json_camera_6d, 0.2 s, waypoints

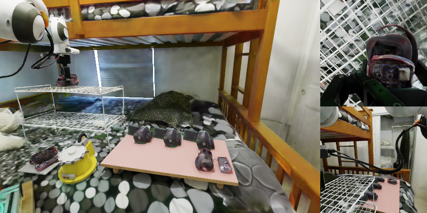R -552 -135 938, 1 97 25, -63 -19 76, 72. Camera 509, -2 -95 -30
{"arm": {"position": [-0.552, -0.135, 0.938], "rotation": [-0.781, 0.165, -0.603, -0.625, -0.192, 0.756], "gripper": 0.072}}

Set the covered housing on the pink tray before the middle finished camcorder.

{"arm": {"position": [-0.555, -0.164, 0.928], "rotation": [-0.781, 0.151, -0.606, -0.624, -0.184, 0.759], "gripper": 0.032}}
